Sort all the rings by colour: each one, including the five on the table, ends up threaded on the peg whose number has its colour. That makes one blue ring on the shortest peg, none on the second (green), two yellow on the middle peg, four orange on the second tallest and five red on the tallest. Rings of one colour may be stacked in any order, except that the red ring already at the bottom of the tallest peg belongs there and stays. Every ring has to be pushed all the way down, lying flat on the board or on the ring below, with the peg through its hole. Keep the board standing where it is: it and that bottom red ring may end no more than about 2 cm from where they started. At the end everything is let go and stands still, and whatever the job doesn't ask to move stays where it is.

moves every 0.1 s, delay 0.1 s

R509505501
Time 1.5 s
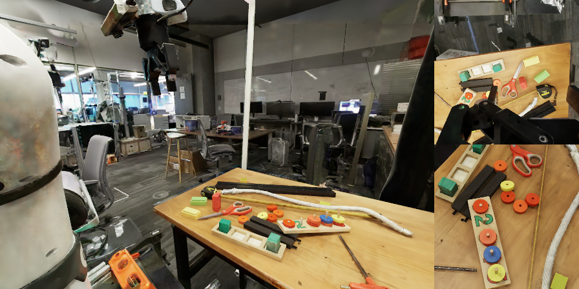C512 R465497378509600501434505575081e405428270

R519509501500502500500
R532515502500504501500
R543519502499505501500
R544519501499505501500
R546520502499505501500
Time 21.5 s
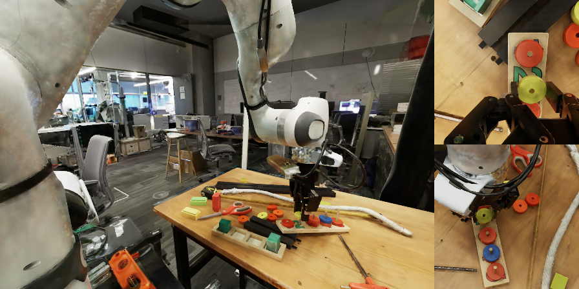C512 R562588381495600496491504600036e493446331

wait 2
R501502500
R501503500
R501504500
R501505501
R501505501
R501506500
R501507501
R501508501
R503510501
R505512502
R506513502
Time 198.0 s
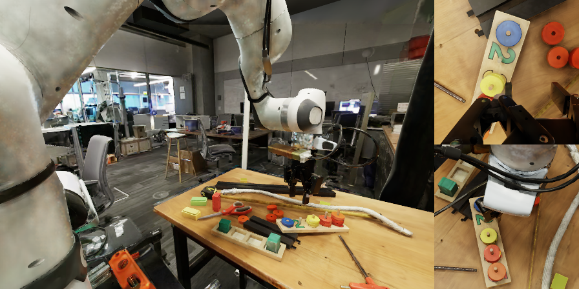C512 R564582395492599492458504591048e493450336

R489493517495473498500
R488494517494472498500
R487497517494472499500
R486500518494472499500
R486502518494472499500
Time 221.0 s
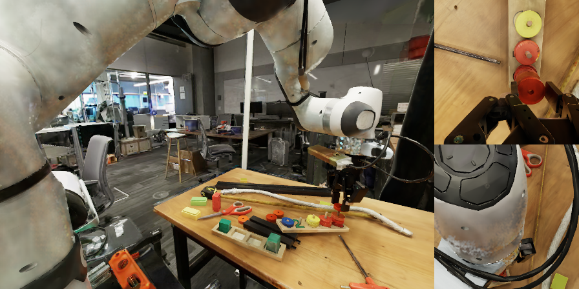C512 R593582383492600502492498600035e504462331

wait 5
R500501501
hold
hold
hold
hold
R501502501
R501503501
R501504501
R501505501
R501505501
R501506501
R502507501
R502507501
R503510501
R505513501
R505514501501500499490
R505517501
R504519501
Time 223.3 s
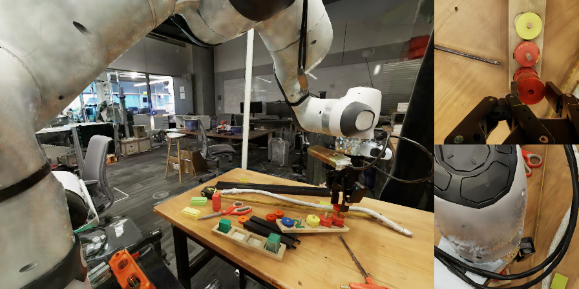C512 R592583383492600501492498600035e504462332

R504518502
R504515502
R505512503
R505510503
R505510503
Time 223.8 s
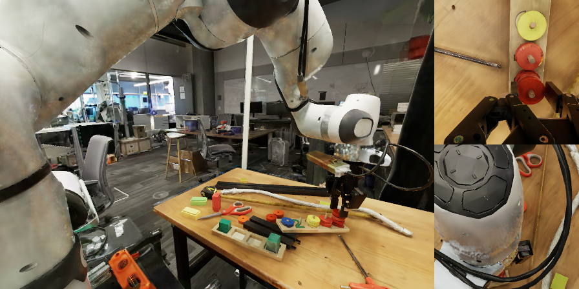C512 R592587383492600501492498600035e505464332

R505510503
R505511503
R505510504
R505509504
R505509504
R505509503
R505509504
R500500500500500500490
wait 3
R500500500500500500514
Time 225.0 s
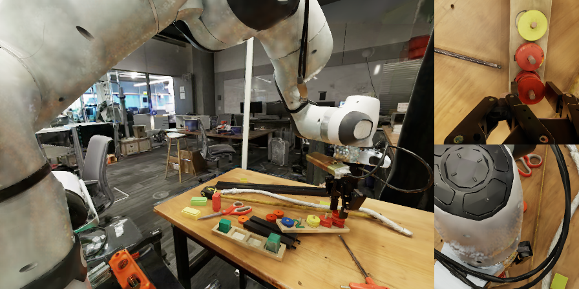C512 R592588383492600502491498600035e505464332

R500500500500500500513
R500500500500500500513
R500500500500500500507
hold
hold
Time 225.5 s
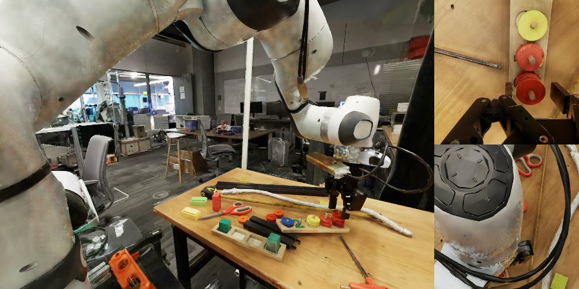C512 R592588383492600501491498600048e505464332

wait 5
R500491499
R499482498
R491476502500499500500
R483472506499498500500
R468475512499497500500
R457479517499495499500
R458485515499496498500
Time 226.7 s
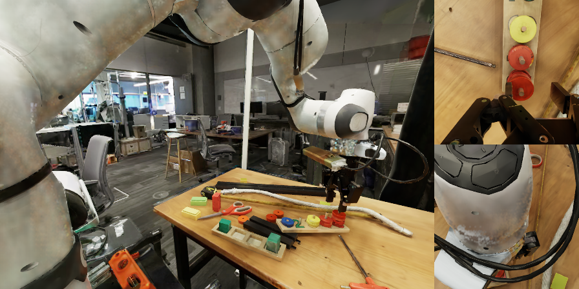C512 R589583386493600502489497599048e502460333

R455490516499496497500
R454493515499496496500
R454495514499496496500
R452498515499496496500
R450500515499496497500
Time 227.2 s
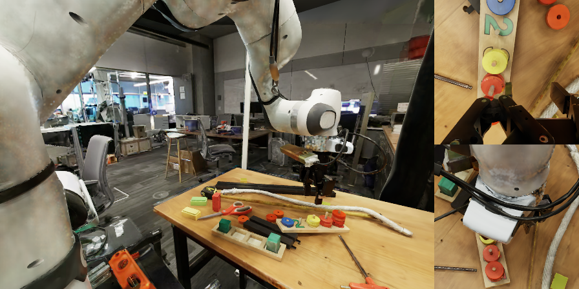C512 R575582395497600501481498598048e496453336

R450501515499496497500
R462499509499497498500
R466500508
R471501506500499498500
R473503506500499498500
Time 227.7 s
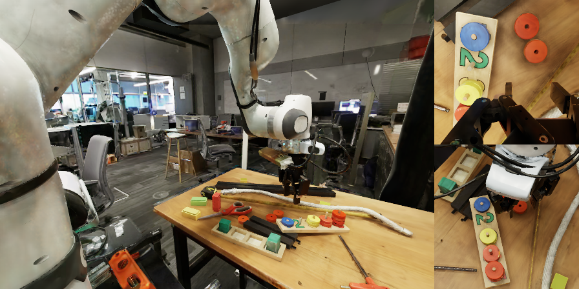C512 R561586402500600501474499597048e490450340

R475503505
R479504504
R485504502
R489504501500501499500
R492505500
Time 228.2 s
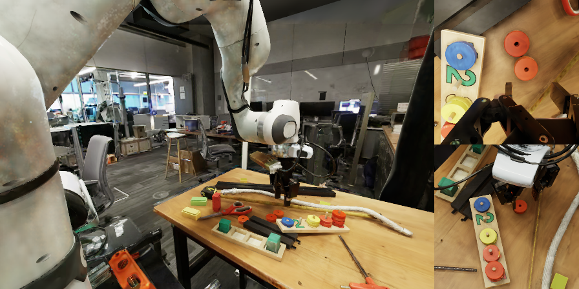C512 R555589404501600501472499596048e489449341

R493506500
R494507501
R493506501499501500500
R492505500499501501500
R493503500
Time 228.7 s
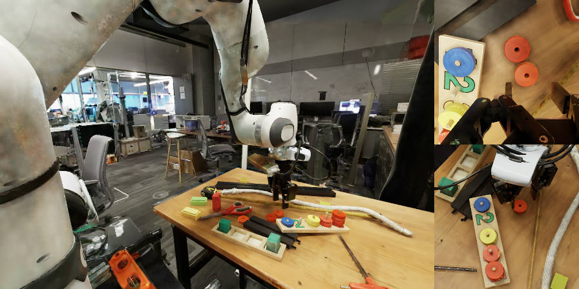C512 R553591404501600501472500596048e489450342

R495501500
R496500501
R496500501
R496500501
R496500501
R496500501
R496500501
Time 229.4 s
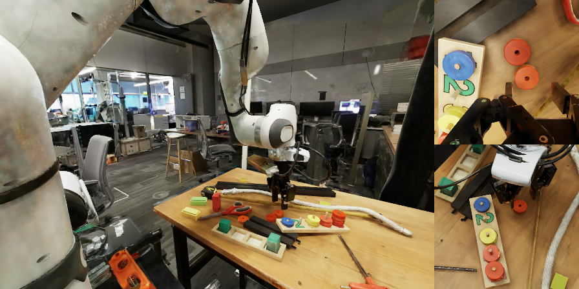C512 R553592404501600500472500596048e489450342

R498499500
R499499500
hold
hold
hold
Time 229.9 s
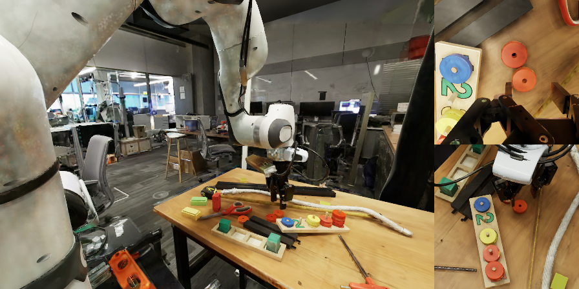C512 R552592404501600500473500596048e488450342

hold
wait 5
R501505499
R503510499
R503510499
R503514499
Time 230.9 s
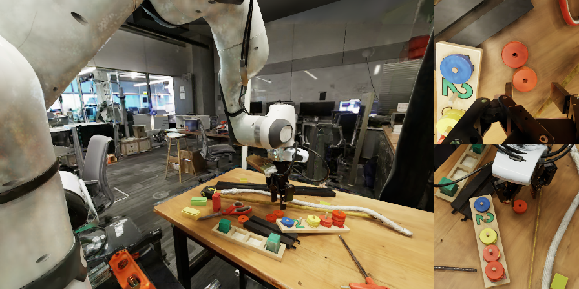C512 R552592404500600500473500596048e489450342

R503516500
R504516501
R505516503
R506516504
R507516506
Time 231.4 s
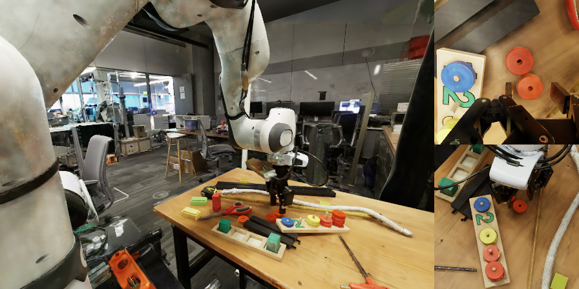C512 R551595402499600499473501596048e490452342

R507514505
R506512504
R506509504
R507507504
R507506504
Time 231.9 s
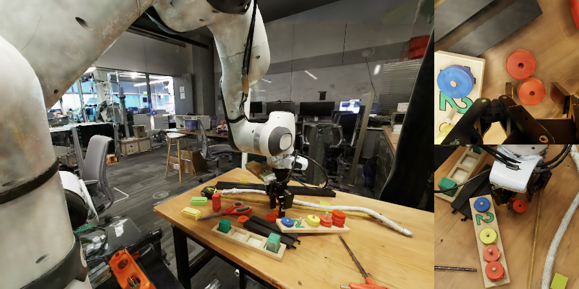C512 R550598402499600499473501596048e491453343

R507506504
R507506504
R506506504
R505505502
R504503501
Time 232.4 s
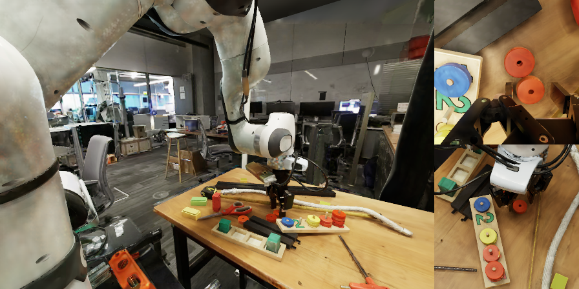C512 R551599403500600500473500596048e491454343

R503501500
hold
hold
hold
hold
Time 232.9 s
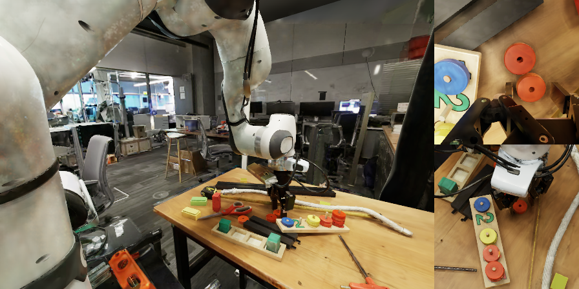C512 R552600403500600500473500596048e491455344

hold
hold
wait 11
R499499499499500501460
R499499499499500501460
R499499499499500501460
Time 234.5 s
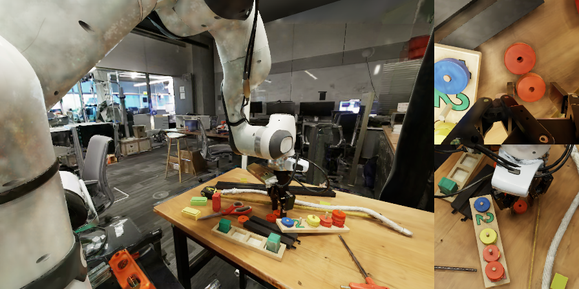C512 R552600403501600500473500596041e491455344

R499499500500500500464
R499499500500500500465
R499499500500500500465
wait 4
R499491498499500501490
R498483497
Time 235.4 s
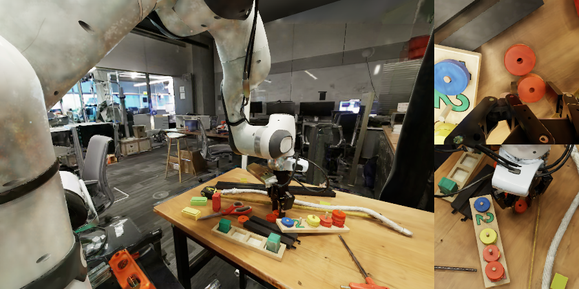C512 R552599403500600500472500596036e491454344

R506474492499502502490
R514468488500503502490
R524467481501505503490
R530470478502507503490
R534474476503507504490
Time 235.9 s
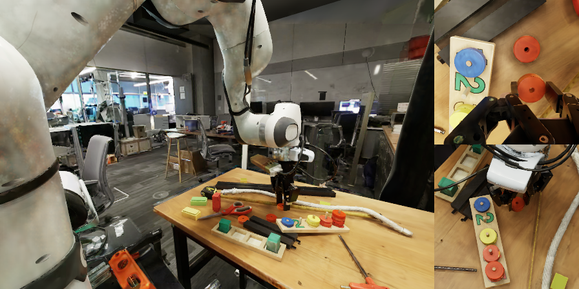C512 R556590400499600498475502597036e490450340

R536479477503508504490
R537482478503508505490
R538484480503508505490
R528490488503506504490
R531492489504505503490
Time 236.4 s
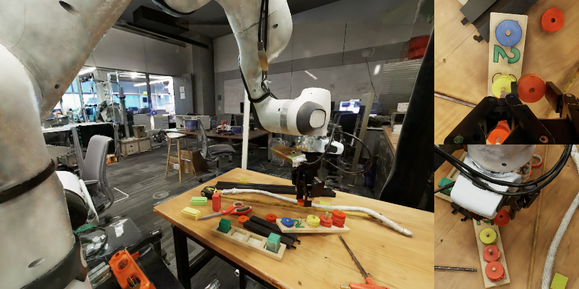C512 R568581389495600499485501599036e492447334

R532494490504505503490
R534496490504505502490
R535501491504505502490
R533508494504504501490
R528513497504503501490
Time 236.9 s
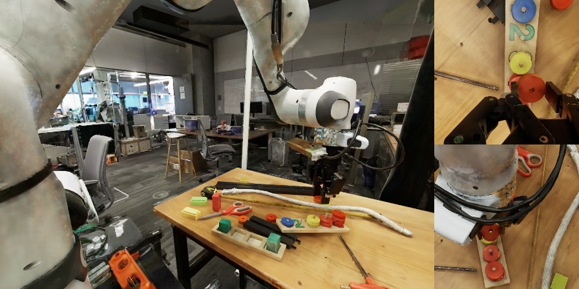C512 R578576383493600501491499600036e495448330

R520519501504502501490
R514521504503501501490
R510521506503501501490
R509520507503501501490
R509520507503501501490
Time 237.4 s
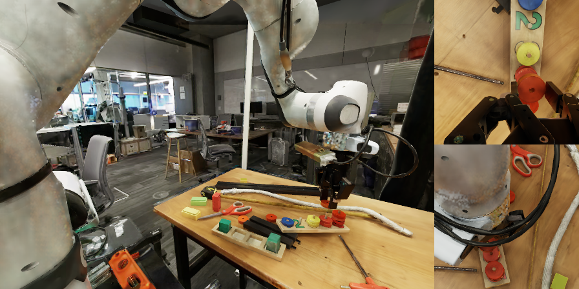C512 R582579381493600502492498600036e498451330

R510517507503501500490
R508515505503501501490
R507513504
R507511504
R507510504
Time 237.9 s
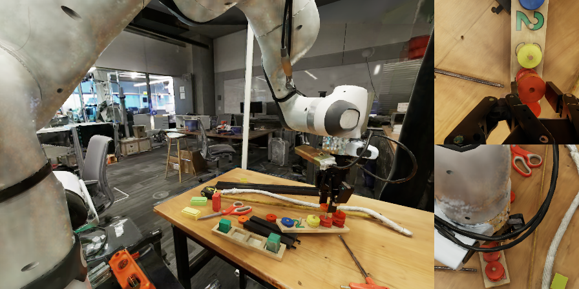C512 R581582381492600501493498600036e499453331

R508510504
R508510504
R508510504
R508510504
R508509503
R507507503
R504504504
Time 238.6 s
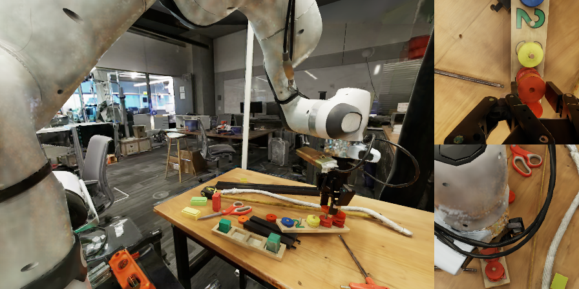C512 R583584381491600503493497600036e500454331

R502501504
R500498503
R499497502
R498498500
R498498499
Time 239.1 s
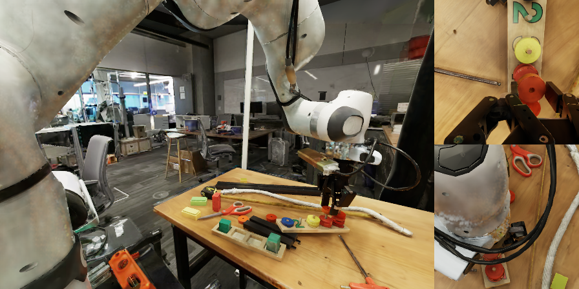C512 R584585382491600504493495600036e501456330

R498499498
R498499498
R498499498
R498499498
R498499498
R498499498
R498499498
R498499498
R499498498
R499498498
R499498499
R500498499
hold
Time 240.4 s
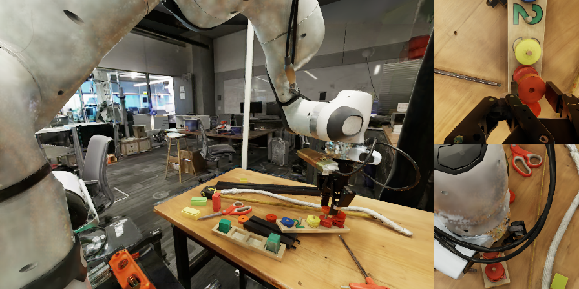C512 R583584382491600504493495600036e501455330

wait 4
R500502499
R501503498
R500503499
R500504499
R500504500
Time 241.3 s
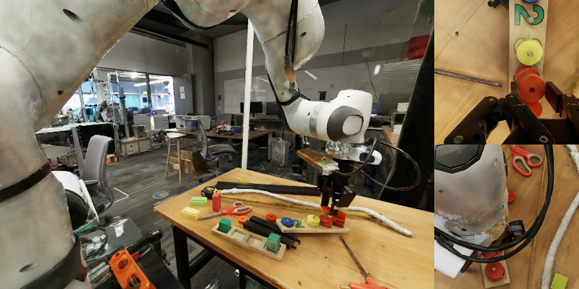C512 R583584382491600504493495600036e501455330

R500505500
R500505500
R500505500
R500500500
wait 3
R500497500
R501494500
R501496501
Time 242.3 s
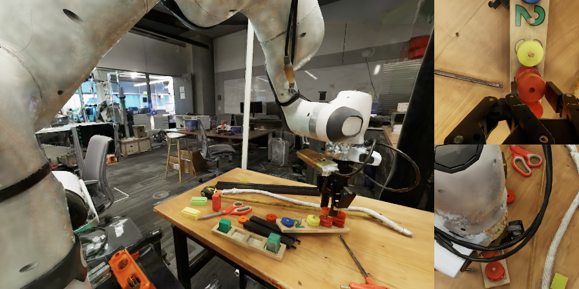C512 R583585382491600504493495600036e501455330

R501500502
R500502501
R499502501
R499502501
R500502501
R500502502
R500502502
R500502502
R500502502
R500502502
R500502502
R500502502
R500502502
R500501502
R501501501
hold
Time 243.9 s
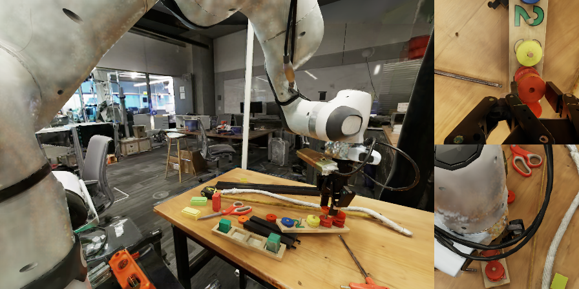C512 R583584382492600504493495600036e500455330

hold
hold
hold
hold
hold
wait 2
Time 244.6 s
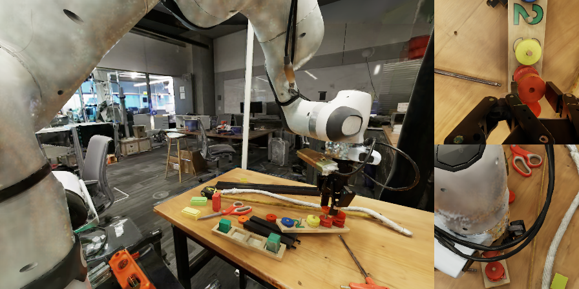C512 R583584382492600504493495600036e501455330

hold
R500501499
R500502499
R500503499
R500503499
R500504499
